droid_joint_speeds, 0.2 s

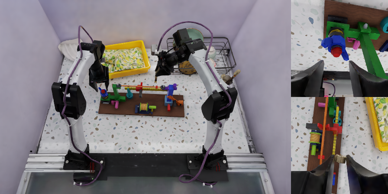R joints 19 117 121 -70 -50 -63, 385 -51 241, -1 81 -59, 100 4 4, 21. L joints -9 119 113 -85 0 -17, 354 235 141, -2 -1 -100, 13 -99 1, 47. Camera -159 8 966, 49 -1 -87, 0 -100 1

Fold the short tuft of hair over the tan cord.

[0.02, -0.08, -0.15, 0.07, 0.01, 0.03, 0.96, 0.00, 0.00, 0.00, 0.00, 0.00, 0.00, 0.45]
